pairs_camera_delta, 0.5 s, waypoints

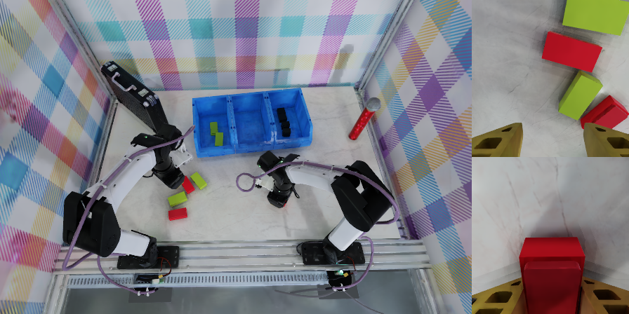R 161 153 993, 5 50 87, 50 -76 41, 31. L -224 74 928, -2 42 91, 76 59 -25, 45. Camera 957, -2 -49 -87

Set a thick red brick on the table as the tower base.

R: position x=-20 y=-17 z=-35 rotation rx=-0.3 ry=-0.1 rz=+1.4 grip=-31 | L: position x=+3 y=+60 z=+27 rotation rx=-5.6 ry=+14.0 rz=+24.1
